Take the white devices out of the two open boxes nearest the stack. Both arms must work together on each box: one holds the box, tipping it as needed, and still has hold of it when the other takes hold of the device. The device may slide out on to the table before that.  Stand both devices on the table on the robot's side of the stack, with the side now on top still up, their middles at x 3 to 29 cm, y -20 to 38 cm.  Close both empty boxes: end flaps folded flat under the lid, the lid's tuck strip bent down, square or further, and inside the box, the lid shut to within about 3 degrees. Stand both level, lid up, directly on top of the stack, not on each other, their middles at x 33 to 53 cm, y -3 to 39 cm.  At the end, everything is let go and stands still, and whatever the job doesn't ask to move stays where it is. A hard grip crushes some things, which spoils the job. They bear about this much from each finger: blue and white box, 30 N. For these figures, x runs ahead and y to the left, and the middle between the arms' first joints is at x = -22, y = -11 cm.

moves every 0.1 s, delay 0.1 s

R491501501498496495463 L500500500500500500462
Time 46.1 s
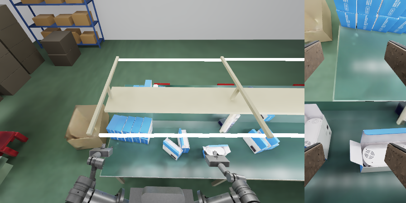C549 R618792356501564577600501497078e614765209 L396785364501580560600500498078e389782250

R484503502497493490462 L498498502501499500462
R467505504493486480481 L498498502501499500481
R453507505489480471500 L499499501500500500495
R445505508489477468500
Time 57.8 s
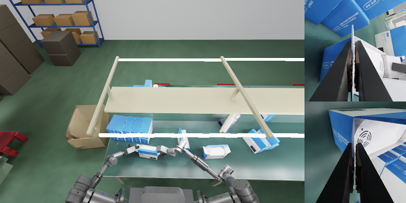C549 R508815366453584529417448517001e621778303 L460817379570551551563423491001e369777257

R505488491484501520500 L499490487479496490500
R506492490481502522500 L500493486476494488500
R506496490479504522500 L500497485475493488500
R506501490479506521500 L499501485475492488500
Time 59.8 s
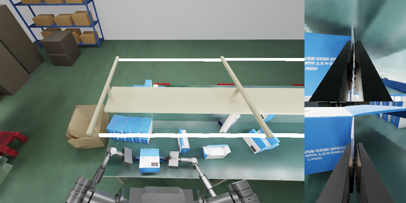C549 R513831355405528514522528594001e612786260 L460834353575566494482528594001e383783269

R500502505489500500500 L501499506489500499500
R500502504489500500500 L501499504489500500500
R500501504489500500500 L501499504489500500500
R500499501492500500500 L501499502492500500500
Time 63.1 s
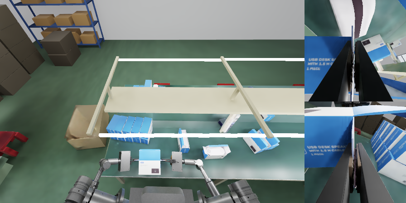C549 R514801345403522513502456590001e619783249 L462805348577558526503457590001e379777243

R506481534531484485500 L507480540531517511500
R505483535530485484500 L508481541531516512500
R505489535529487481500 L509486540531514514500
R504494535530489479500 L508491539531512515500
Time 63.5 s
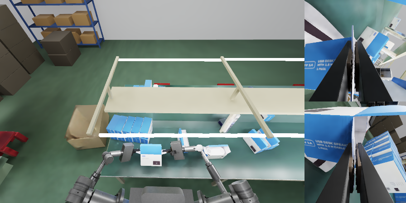C549 R517793359409541506470425559001e627783276 L466797365575556534532423556001e373779259

R504499534529491478500 L508495538530510516500
R504501533529493478500 L508498537530508517500
R503513527527496479500 L507510529528506515500
R502525522525497479500 L506522522527504514500
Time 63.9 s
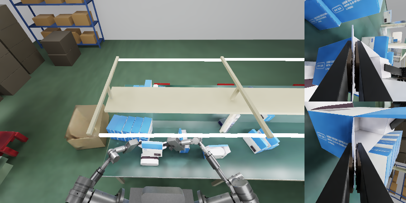C549 R519794373427566519438425521001e632777295 L470795381568553550556418510001e371779268

R500538511514498488500 L504537510515502508500
R500546502504499497500 L501547501504501503500
R501538499 L500538499
R501529499 L500528499
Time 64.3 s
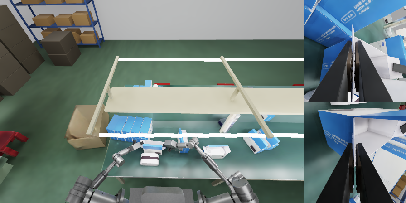C549 R520810377437572529427432508001e633777295 L471811386565549558564423494001e372779265

R500517500 L500516500
R500508500 L500508500
R500503500 L500503500
hold
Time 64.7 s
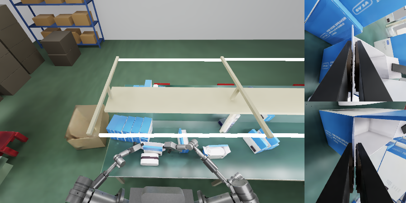C549 R520817377437572529427432508001e633778293 L471817386565549558564423494001e373779264

hold
hold
R500500500501500499520 L500500500500500500529
R500500500501500499520 L500500500500500500529
R500500500499501500506 L500500500500500500512
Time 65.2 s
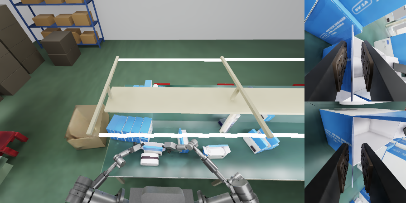C549 R520817377437572530426433506018e633778293 L471817386565549558564424493024e373779264

hold
hold
hold
R500501502497498497500 L501498500498502501500
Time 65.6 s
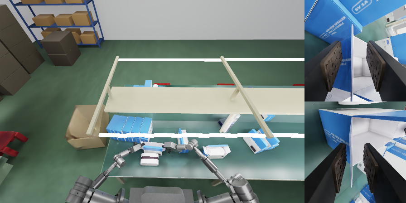C549 R520817377437572530426433506021e632778294 L471817386565549558564424493030e372779265

R500501505494497493500 L502496499497503501500
R498501510489495486500 L504490499494507503500
R497502514485493480500 L505485499491512505500
R493505514489494479500 L508485500488515507500
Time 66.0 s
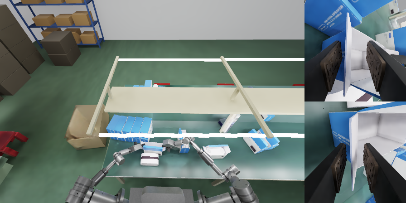C549 R520818379448584515416447510021e625773307 L473816383568556547566425494030e369777274

R489510511493496480500 L512487500486516508500
R493508505495498476500 L517492502486516510500
R498501502497500472500 L521499502486516510500
R498498501499500479500 L519503502493509505500
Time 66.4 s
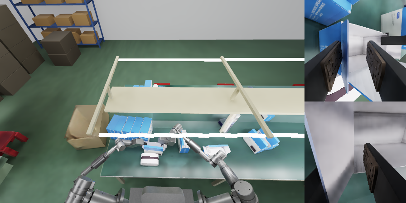C549 R518823382480598501403480512021e607763327 L477813383566573518575434493030e365771301

R497497501500499487500 L515505502
R499499500499499494500e480499498 L509507499
R499499500e489506492 L505504499
R499499500 L503501500
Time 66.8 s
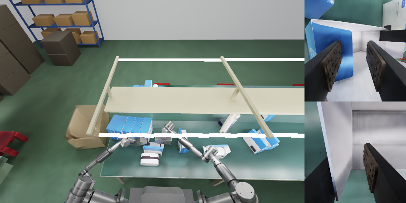C549 R518822383498600500401498511021e594757332 L483814383565575512576435491030e370769310

L501500500
hold
hold
hold
R500500500500500500495 L493498501500500499540
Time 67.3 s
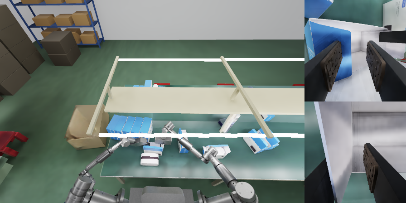C549 R518823382498600499401498511021e593758331 L483815383565575512576435491030e370769309

R500500500500500500495 L487495501500499498540
R500500500500500500492 L473491500501499495528
R500500500500500500492e495505493 L459488501501499492508
R500500500500500500494e494506492 L452494490494503489500
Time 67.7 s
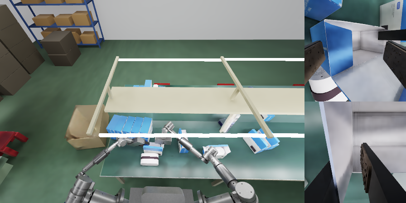C549 R518822383498600500401498511012e593758331 L476812383570571512572431491076e365769305

L452498480490508486500
L465508472489509487500
L481516464490509489500
L493523458491508491500
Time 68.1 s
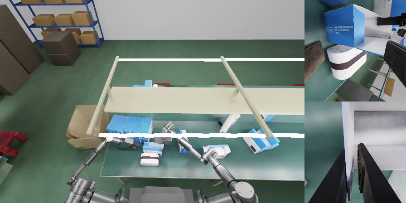C549 R517822383497600500401497511006e592759330 L459812375582557496557418493076e356767297

Re494506492 L501527455492506492500
Re493506491 L504528468494505494500
L505527481495504495500
L504519492497502497500
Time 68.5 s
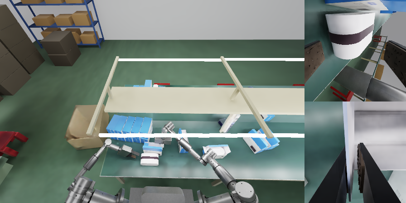C549 R517822383498600500401498511006e590761328 L458824358586547482548412498076e359771290

L503511498498501498500
L502505500
Re496504495
Re497503495
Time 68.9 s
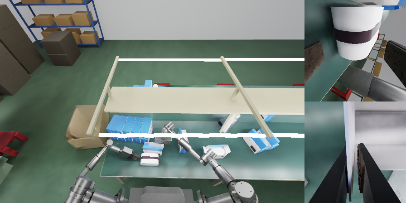C549 R518822383498600500401498511006e590761328 L459829357587545479546411499076e362772291

hold
hold
hold
R500500500500500500495 L503502499
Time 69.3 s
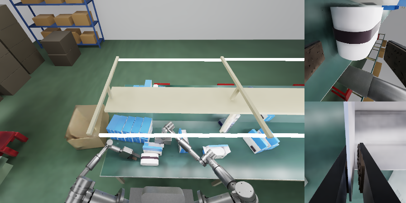C549 R517822383498600500401498511006e589761327 L459829357587545479546411499076e362772291

R500500500500500500495 L506504499
L514507498
L520511497
Re495504494 L520511496
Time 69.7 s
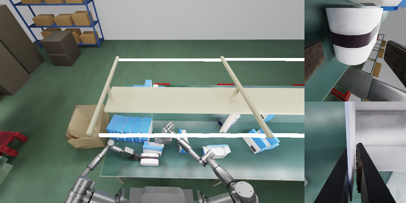C549 R517822383498600500401498511003e589762327 L463830356587544479545411499076e364774291

R500500500500500500507e495504493 L519509497
L515507497
L510505498
L506503499
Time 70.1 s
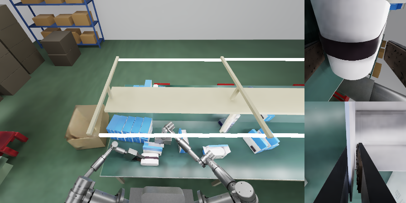C549 R517822383497600500401497511003e588762326 L470834355587544479545411500076e368775291

L504501499
hold
Re496503495
Re497503495
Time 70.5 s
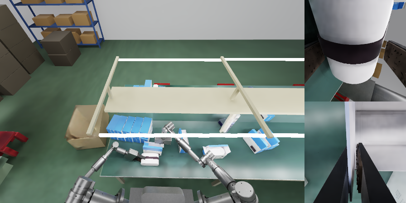C549 R518822383498600500401498511003e587762325 L472835355587544479545411499076e369776291

hold
hold
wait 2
L500501500500500500495
L501501500500500500495
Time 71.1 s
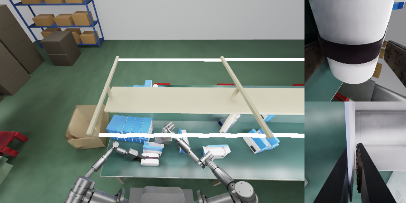C549 R517822383498600500401498511003e587763325 L472835355587544479545411499075e369776291

L501501500500500500492
L500501500500500500492
L500501500500500500492
L500500500500500500492
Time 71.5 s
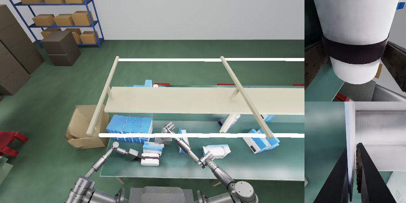C549 R517822383498600500401498511003e586763324 L471836355587544479545411499068e369776291

L501500500500500500495
L500501500500500500495
L500500500500500500506
hold
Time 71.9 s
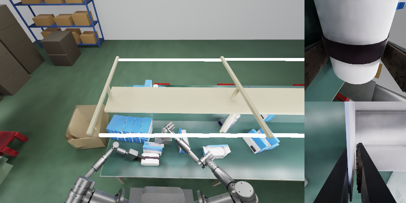C549 R517822383498600500401498511003e586763324 L472836355587544479545411499068e369776291

L500498499504500500490
L500496497508500500490
L499494492516500500490
L499491489523500500490
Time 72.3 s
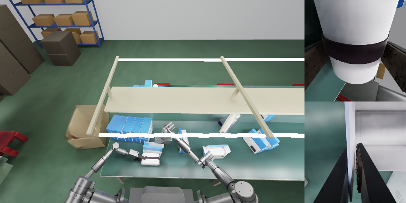C549 R517822383498600500401498511003e586763324 L473834354587546483545411489067e368776287

L499492486525500500490
L498495484526499500490
L498497483526499500490
L499498483525499500490
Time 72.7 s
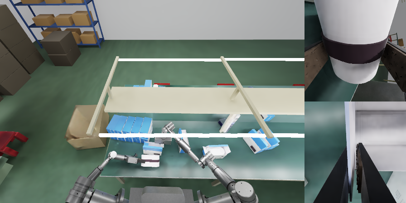C549 R517822383498600500401498511003e586763324 L472831349588548503544422455067e365776268

L499500484525499500490
L500499485526500499490
L499501486526500500490
L500501488525499500490
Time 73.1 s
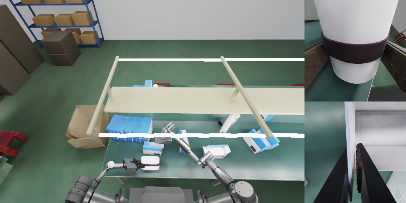C549 R517822383498600500401498511003e586763324 L472830343589541521542447426067e368774248

L499504489525499499490
L499505491525499499490
L499506493524499499490
L500506495523499499490
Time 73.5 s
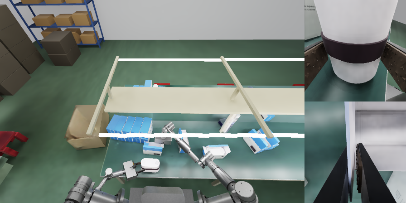C549 R517822383498600500401498511003e586763324 L472831339589528535541481411067e376772234

L501503497516499499490
L500501498510499499490
L500500499504500499490
hold
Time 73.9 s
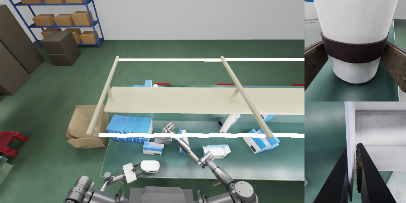C549 R517822383498600500401498511003e586763324 L472833337589518541541500409067e385773230

hold
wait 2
L493500504500499500490
L485500507
L469499514500497500490
